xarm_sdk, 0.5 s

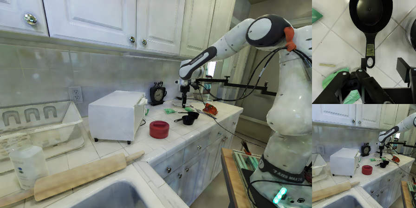R 437 -417 100, -6 -3 -100, -17 98 -2, 53. Camera 362 535 399, 29 -91 -31, -94 -32 6
arm.set_servo_cartesian([436.5, -416.6, 100.2, -178.8, -3.9, -170.2])
arm.set_gripper_position(512)

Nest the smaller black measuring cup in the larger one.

arm.set_servo_cartesian([434.0, -419.1, 90.5, -180.0, -5.2, -169.2])
arm.set_gripper_position(510)
